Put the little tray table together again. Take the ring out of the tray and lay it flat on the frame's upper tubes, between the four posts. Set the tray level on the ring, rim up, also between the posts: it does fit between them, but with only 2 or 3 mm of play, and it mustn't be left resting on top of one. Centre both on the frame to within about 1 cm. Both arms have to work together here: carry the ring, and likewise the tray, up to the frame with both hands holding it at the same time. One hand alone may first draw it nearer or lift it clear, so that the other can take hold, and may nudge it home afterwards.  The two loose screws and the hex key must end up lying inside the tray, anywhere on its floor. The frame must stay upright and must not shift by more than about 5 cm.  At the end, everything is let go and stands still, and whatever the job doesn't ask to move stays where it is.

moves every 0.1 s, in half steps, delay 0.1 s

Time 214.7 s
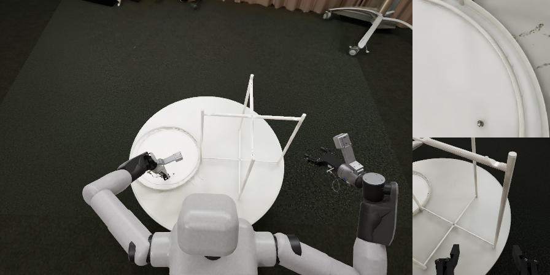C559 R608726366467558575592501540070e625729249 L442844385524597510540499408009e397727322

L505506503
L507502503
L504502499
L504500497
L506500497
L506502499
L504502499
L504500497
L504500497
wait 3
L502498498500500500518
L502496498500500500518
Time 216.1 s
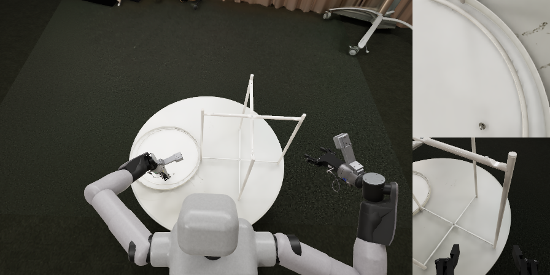C559 R608726366467558575592501540070e625729249 L442844386524597510540500408010e398728322

L502482498500502500515
L500500500500500500500
L500500500500500500500
hold
L499510504
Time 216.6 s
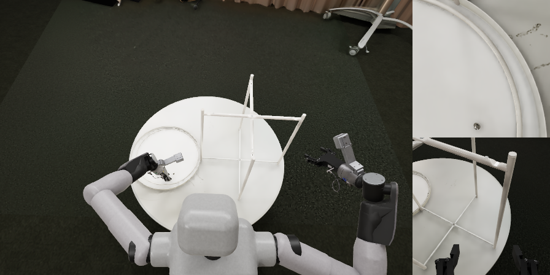C559 R608726366467558575592501540070e625729249 L443844384524597509539499408025e398728322

L497510507
L497506505
L494510503e505504503
L495506505
L491510506e505504503
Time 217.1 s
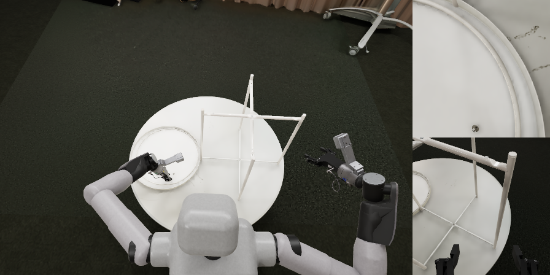C559 R608726366467558575592501540070e625729249 L443844384525596509539498408025e398728322

L493506505
L492510501
L491506506
L487510508
L491506506
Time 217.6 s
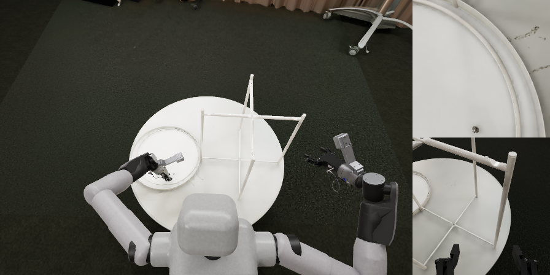C559 R608726366467558575592501540070e625729249 L444844385525596509539499408025e398728322

L490506502
L490506502
L492492499
L491476497
L489450481502510500500
L490426473505520495500
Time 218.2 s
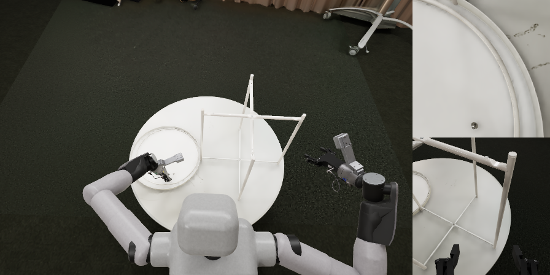C559 R608726366467558575592501540070e625729249 L443840382524597508536499407025e396726320

L487446455505528493500
L485472446505532491500
L484508438503532491500
L485530442503530491500
L490542461499518496500
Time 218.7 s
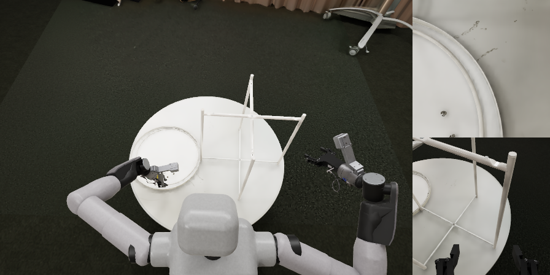C559 R608726366467558575592501540070e625729249 L440836369533594504509501400025e389721313

L491544481500508500500
L496528499
L498514500
L497504505
L499500506
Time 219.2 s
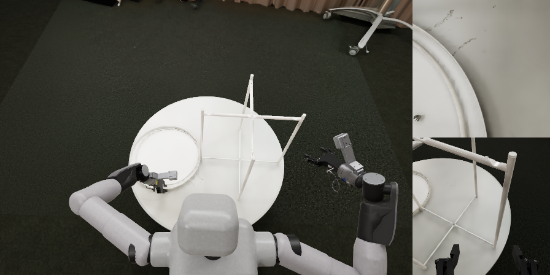C559 R608726366467558575592501540070e625729249 L439843366534594502505500400025e389723313

L499498506
L499498506
L499498504
L499498504
L499498504
L499498504
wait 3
L500498490
L501500482
L501500455
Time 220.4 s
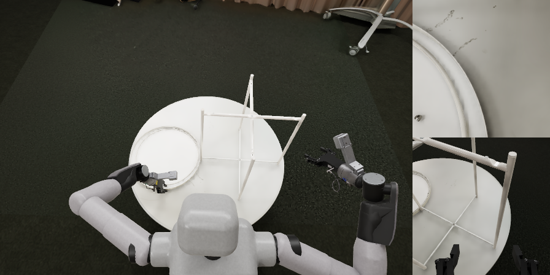C559 R608726366467558575592501540070e625729249 L439843365534594503505501400025e388723311

L502500437
L505500416
L509502401
L508502397
L508502396
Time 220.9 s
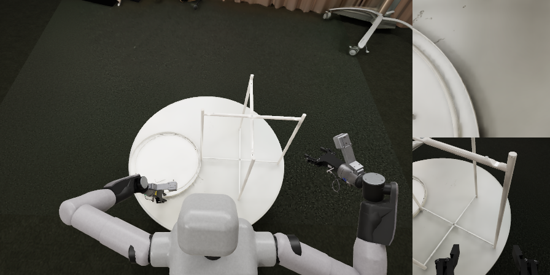C559 R608726366467558575592501540070e625729249 L440842348533594504505503400027e383721301

L508504396
L508504396494500499500
L509502401494500499500
L508502410e487500443
L506502432e491502455
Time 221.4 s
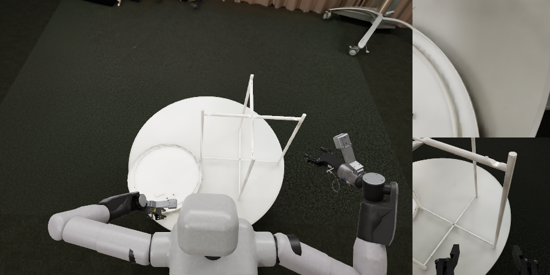C559 R608726366467558575592501540070e625729249 L441843327533594504505502400027e379719290

L504502451
L501502482
L500502502
L501502504
hold
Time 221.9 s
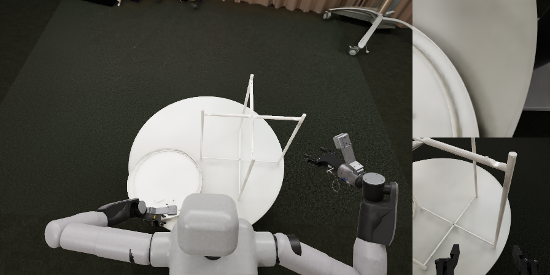C559 R608726366467558575592501540070e625729249 L441843322533594502505500400027e378719286

hold
hold
R493508497500496502460 L500484502500498500493
R487516492502494502460 L498468502500496500493
R471538482503486506461 L490446512502486498495
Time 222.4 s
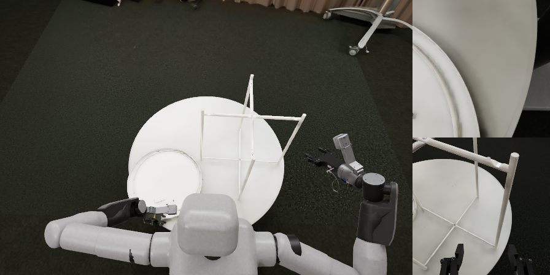C559 R607727366465557575591501542039e623729247 L441840322533594502506500400021e377718283

R457554474506480509481 L479434520502474498500
R442574467506476513492e471510446 L468448531502464500500
R429582461506472515500e469510446 L467464536502462500500
R418588454505470517500 L465482534502462500500
R414586453505468519500 L465488534502462500500
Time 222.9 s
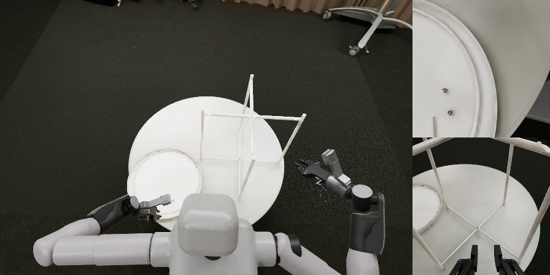C559 R591743358443546568578505562021e618733237 L435830329533594512535500406020e376714272

R406580454503470520500 L463496532502462502500
R402576455503472520500 L461498535502460502500
R396570454503474522500 L463500532500460500500
R393566452503474522500 L461502533500462500500
R398554457503478520500 L460502531502462502500
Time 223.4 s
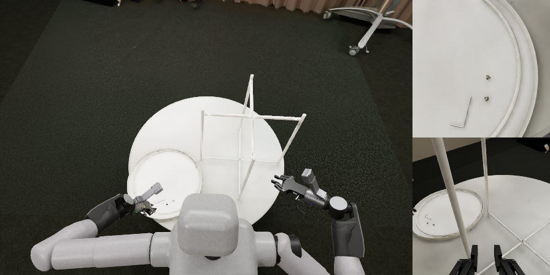C559 R566760347421531553558513580021e614736232 L426829337527593523565500424020e376714270

R405546462501480518500 L460502531500462502500
R431530474500486512500 L462502530500462500500
R455518483499492508500 L459502533502462502500
R478506491 L461502533500462500500
R491502497 L461504533500462500500
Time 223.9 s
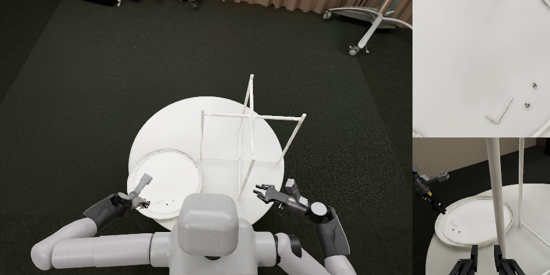C559 R551767341413522544548518586021e614737233 L416829345517593531588500452020e376714271

L459504537502462502500
L459502537502464502500
L459502537500464500500
L459502537500462500500
L460502539502462502500
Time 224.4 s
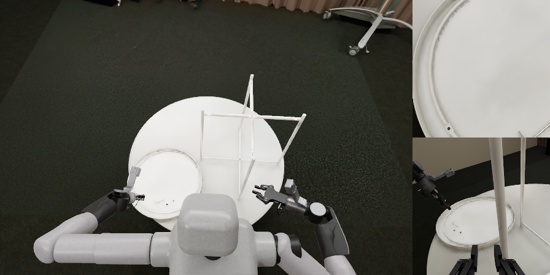C559 R551767341413522544548518586021e614737233 L406830354505593535599500486020e376715276

L460502539502464502500
L459502537502464500500
L459500537502462500500
L461500535500464502500
L467502534500468502500
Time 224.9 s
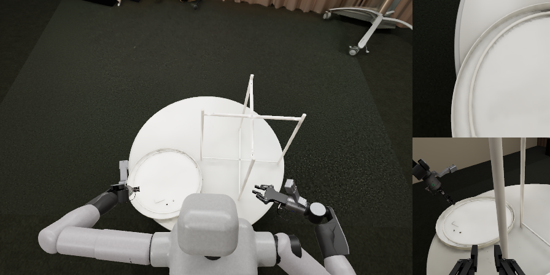C559 R551767341413522544548518586021e614737233 L395831363493593536598500520020e377716283

L478502526502478502500
L484500515500486502500
L492502503500494500500
L496500503
hold
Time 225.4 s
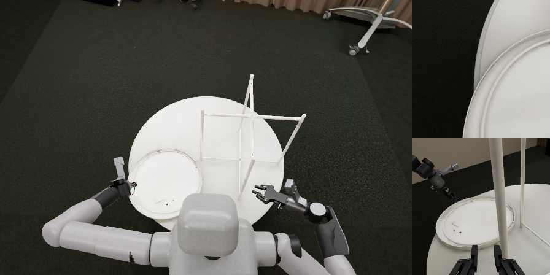C559 R551767341413522544548518586021e614737233 L392831367488593536595500531020e378717287

hold
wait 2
L498516498
L500530500
L502552498
L501566496
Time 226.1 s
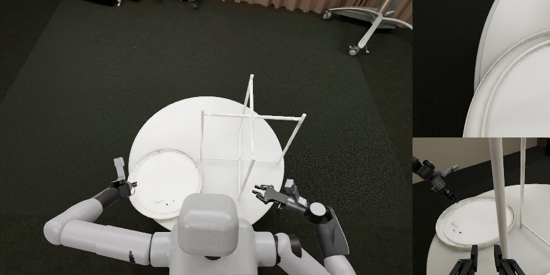C559 R551767341413522544548518586021e614737233 L392836368488592537595499531020e379718290

L501560492
L501546492
L499528496
L499516496
L501510492
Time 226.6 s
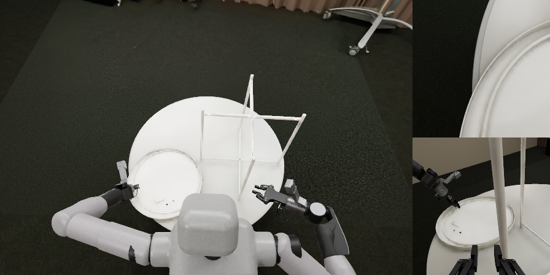C559 R551767341413522544548518586021e614737233 L392844368488592537595499532019e380722295

L500508490
L501504484
L501502484
L502504488e503504508
L501504492e504506510
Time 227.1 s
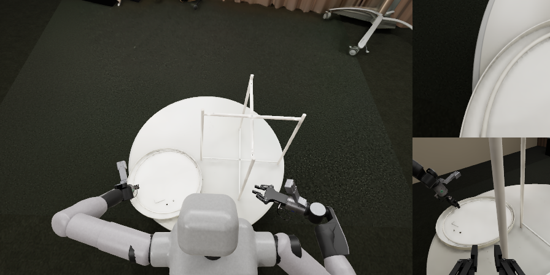C559 R551767341413522544548518586021e614737233 L392844367488592537595500531019e380721295

L501502494e504506510
L501504494e503508508
L501504496e503510508
L501502496e503510508
L501502496e503508508
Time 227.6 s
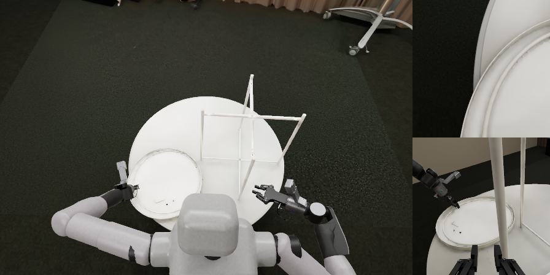C559 R551767341413522544548518586021e614737233 L392844367488592536595500532019e380721295

L501502496e503508508
L501502496e503510508
L501502496e503510506
L501502496e503510508
Le503508508
Le503508508
Le503510506
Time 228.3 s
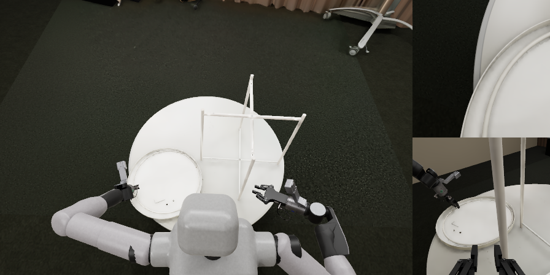C559 R551767341413522544548518586021e614737233 L392844367488592536595500531019e380721295

Le503510506
Le503510506
Le503510508
Le503510508
L502504498498500500481
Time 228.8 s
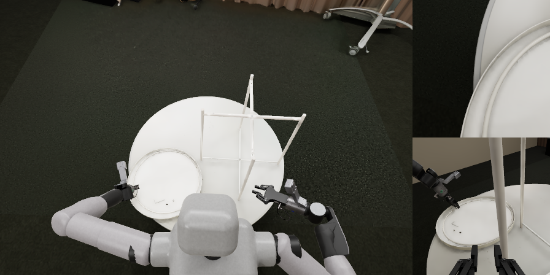C559 R551767341413522544548518586021e614737233 L392844367488592536595500532019e380721296

L502506498498500500481
L498504500500500500490
L498500500500500500493
L498500500500500500493
L500500500500500500493
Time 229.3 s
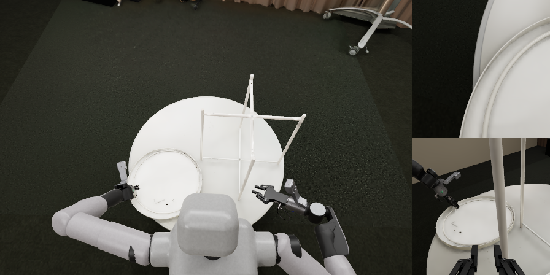C559 R551767341413522544548518586021e614737233 L392844367488593536595500531007e380721295

hold
L498490500
L498480500
L492458499
L485436504
L463440496
L446452490506496499493
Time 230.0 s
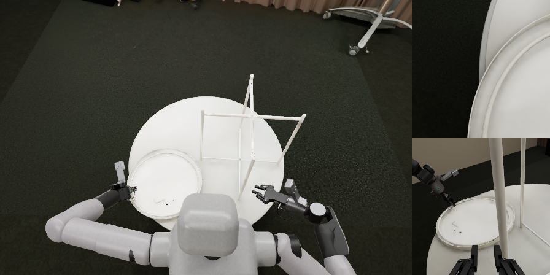C559 R551767341413522544548518586021e614737233 L389837362489594533595501530008e378718288

L436476482504494499493
L439492483504494501493
L454500491
L467502495
L482500501
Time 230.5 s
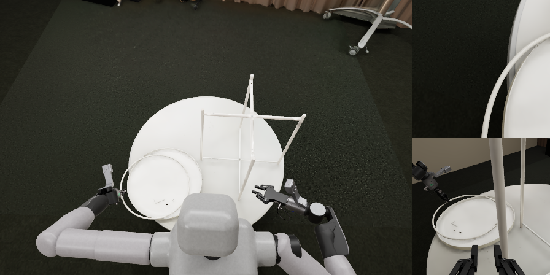C559 R551767341413522544548518586021e614737233 L377835357488593534594500533008e377716280

L488496504
L491496506
L493496505
L493496505
L493496505
L493496505
L497496505
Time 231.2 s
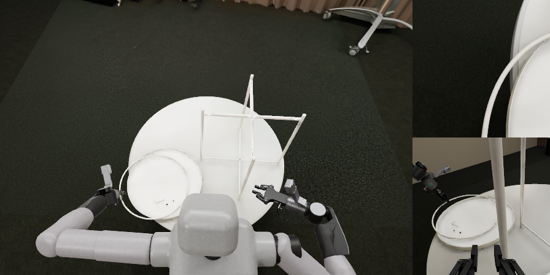C559 R551767341413522544548518586021e614737233 L376835357488593534594500533008e377716280

L499496504
hold
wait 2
R487506496500498500500 L500498502502500498517
R474514490500494502500 L500498502502500498517
R446526480499490504500 L500488502500500500514
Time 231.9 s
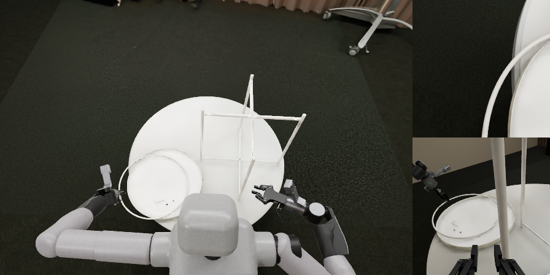C559 R548769340412522543546518587021e615737234 L375835358487593535594500534020e377715278

R425538475497488507500 L505480503500502500500
R410540472495484507500 L504466510508506501500
R407538474495484507500 L500458514515510504500
R410530482495488507500 L501462518521512505500
R413526485495490505500 L502468524525514504500
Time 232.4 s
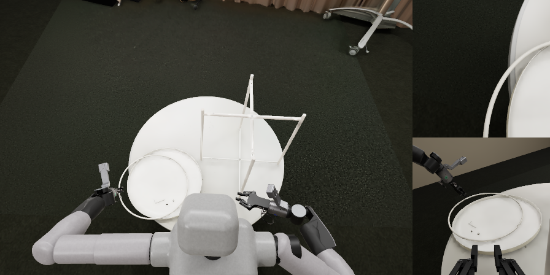C559 R528778335407519533537523590021e617741242 L375827361486588544596501528022e376714273

R414522491494490503500 L501480522525516502500
R412518496492492503500 L501490516523516503500
R408510506492496501500 L498496512523516503500
R401504514490498502500 L496498515523516503500
R399490528490500500500 L496502511519512503500
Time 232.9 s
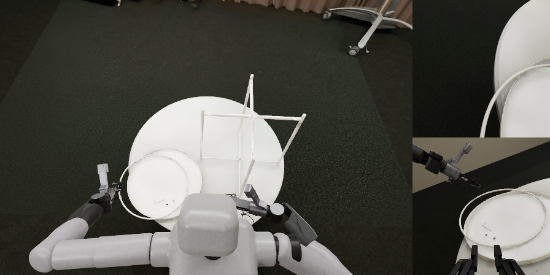C559 R506785335406521527533531589021e613754253 L374821369491574566599499514022e376714270

R399482538488504500500 L497506509516510501500
R402472548489506498500 L503508504510510500500
R405472549489508496500 L502510498504506499500
R404472558491510493500 L503506495
R400476562491510493500 L503506495
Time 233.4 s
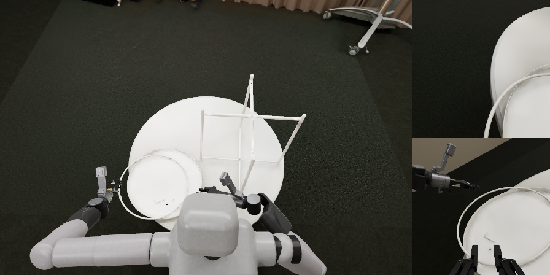C559 R483783346410531530541540582021e595774267 L373821371494568574600499508022e376714271

R396482571493508491500 L503506495
R394488575492510487500 L503506495
R397492579492510485500 L503506495
R401492576492510485500 L503504495
R411500575493510483500e391488592
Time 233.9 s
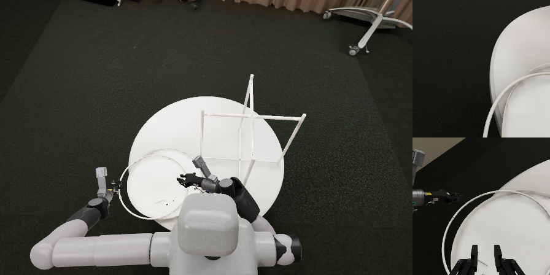C559 R460783365419546536555539574021e565783286 L374821371495568573600499508022e376714271

R414502570493510483500e406474588
R433528577497514480500
R442546580501520480500
R474576569507526483500
R496586553512526488500e500496510
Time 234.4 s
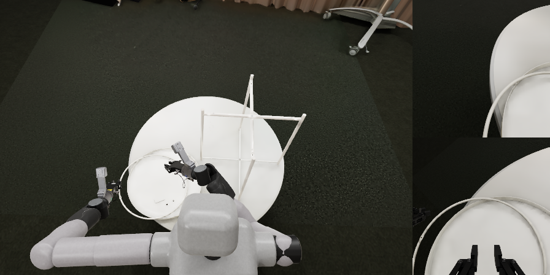C559 R446791385434557549572529563021e547780299 L374821370495568573600499508022e376714271

R528604534514526488500e532506497
R545608527518524487500
R555604518521522491500
R560608507519522491500
R559602501517518491500
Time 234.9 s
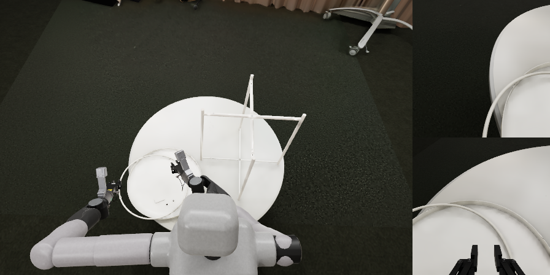C559 R456814393452550572587513548021e551781297 L374821370495568573600499508022e376714271

R554594498515514494500e528506485
R542568497511510494500e524502498
R530548497507506495500
R512518500
R506512499
